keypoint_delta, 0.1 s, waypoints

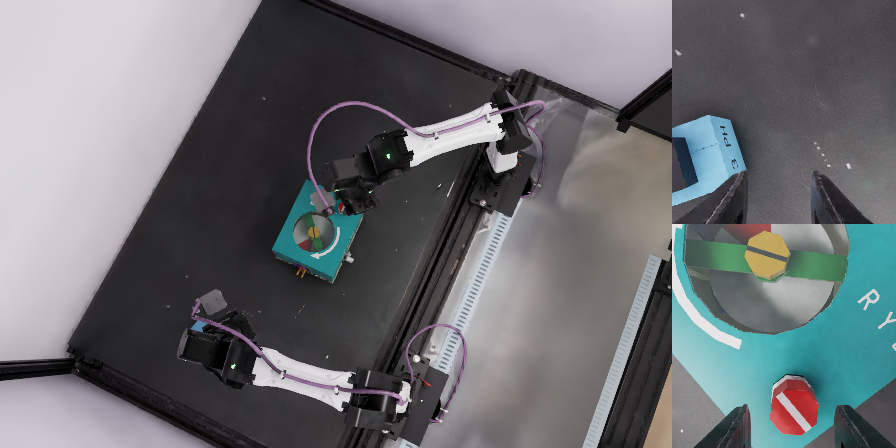R 23 1194 315, -31 94 -16, -46 0 89, 35. L -240 1213 56, -28 86 43, 87 4 49, 27. Camera 1369, 0 98 22, 100 0 0

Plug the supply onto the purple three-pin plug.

R499500499501502503501501503 L478504488493511475509514466
